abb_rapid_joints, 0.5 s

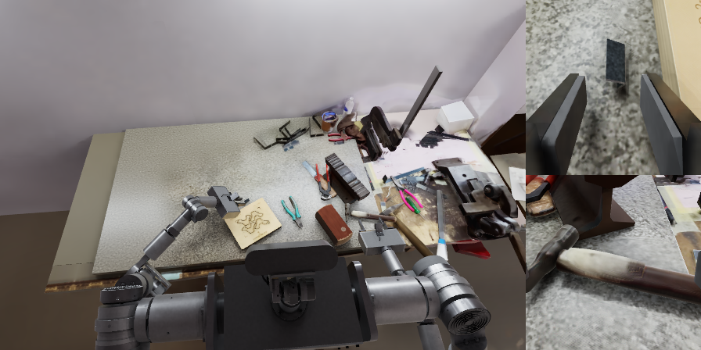R joints 60 -72 -77 -119 27 25 -7, 360 -416 85, 91 1 -41, 2 -100 2, 80. L joints -106 -76 135 -100 -35 58 18, 530 131 25, 32 -63 -71, -89 -45 0, 25. Camera -95 45 1246, 53 -2 -85, -7 -100 -2
T_ROB_R: MoveAbsJ [60.1,-72.2,-77.4,-118.8,26.9,25.1,-7.4], vmax, fine, tool0;
T_ROB_R: g_MoveTo 80.0;
T_ROB_L: MoveAbsJ [-106.5,-76.1,135.2,-99.8,-34.8,58.3,18.4], vmax, fine, tool0;
T_ROB_L: g_MoveTo 25.1;

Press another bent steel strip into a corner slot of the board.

T_ROB_R: MoveAbsJ [60.4,-72.2,-77.2,-119.1,26.9,25.7,-7.4], vmax, fine, tool0;
T_ROB_L: MoveAbsJ [-106.7,-76.8,135.5,-98.8,-34.4,57.9,18.6], vmax, fine, tool0;
T_ROB_L: g_MoveTo 23.7;
